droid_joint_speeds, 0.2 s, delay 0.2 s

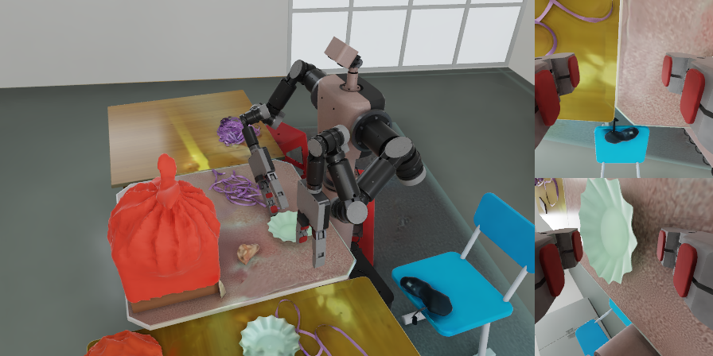R joints -60 82 -151 104 56 -66 -122, 309 47 53, -11 75 -65, 9 -65 -76, 100. L joints -148 -73 116 -114 -71 147 -72, 343 420 159, -1 -1 -100, 2 -100 1, 106. Camera 877 1473 1264, -28 -78 -56, -94 34 0

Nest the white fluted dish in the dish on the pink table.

[0.01, -0.05, 0.07, 0.09, 0.04, -0.07, 0.01, 0.00, 0.00, 0.00, 0.00, 0.00, 0.00, 0.00, 0.00, 0.01]
